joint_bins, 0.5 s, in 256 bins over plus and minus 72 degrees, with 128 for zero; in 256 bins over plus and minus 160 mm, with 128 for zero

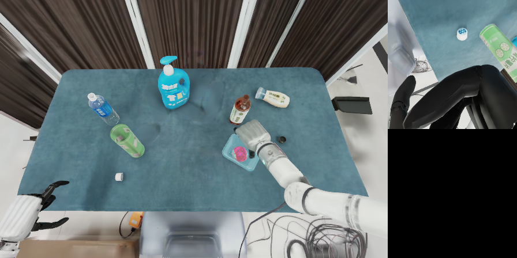R joints 63 -65 9 -101 -13 40 -68, 471 -234 126, -13 24 -96, 94 35 -5, 93, tips -37 73 139, -45 153 143, -53 91 109, -55 90 77, -78 87 74. L joints -4 -62 4 -94 97 87 -7, 286 363 170, 27 -66 -70, 91 -5 41, 103, tips 15 67 141, 27 161 144, 25 93 80, 41 90 71, 60 84 65. Camera 257 -35 766, 40 -1 -91, -3 -100 0

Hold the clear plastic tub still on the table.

134 113 124 148 131 121 127 220 128 128 128 128 128 128 128 128 128 128 128 128 128 128 128 128 128 128 128 128 128 128 255 128 128 128 128 128 128 128 128 128 128 128 128 128 128 128
